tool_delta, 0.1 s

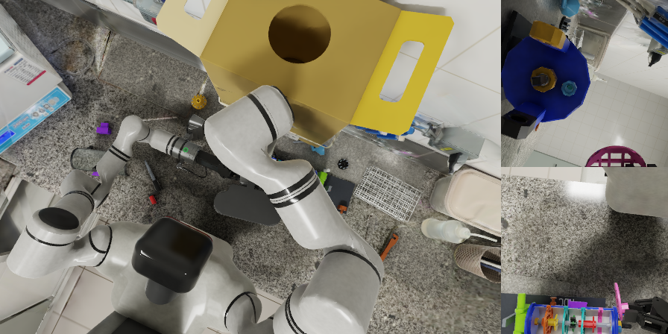R 6 617 56, 1 100 -8, -97 3 25, 21. L -17 756 58, 92 -5 -40, 10 -94 34, 14. Camera 933, 0 99 11, 100 0 0

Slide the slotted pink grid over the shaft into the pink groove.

R500500502499500497499 L500506505497497502486
